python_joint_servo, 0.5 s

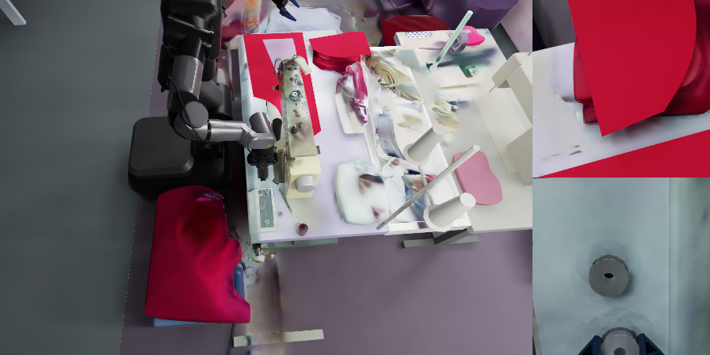R joints 13 -77 8 -105 -67 66 14, 208 -451 29, 0 0 -100, -100 0 0, 19. L joints -6 19 28 -125 -135 -82 -68, 431 325 201, 76 -20 -62, -25 -97 -1, 101. Camera 163 -1063 1175, 5 44 -90, 100 -8 1
right.servo_j([0.235, -1.337, 0.132, -1.836, -1.176, 1.145, 0.251])
right.gripper.move(0.019)
left.servo_j([-0.103, 0.330, 0.494, -2.175, -2.359, -1.425, -1.194])
left.gripper.move(0.101)

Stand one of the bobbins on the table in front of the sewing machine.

right.servo_j([0.174, -1.294, 0.190, -1.801, -1.141, 1.152, 0.252])
right.gripper.move(0.000)
